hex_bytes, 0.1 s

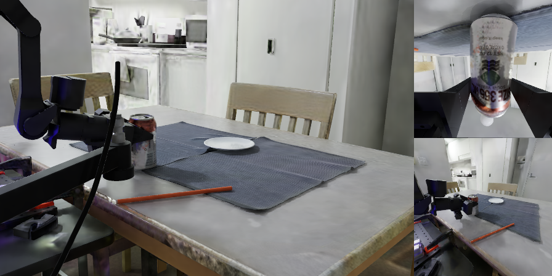R -144 231 957, 84 19 50, -51 -4 86, 62. Camera 318, 0 25 97, 100 -1 0

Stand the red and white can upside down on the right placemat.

7C08017F98008008004D9
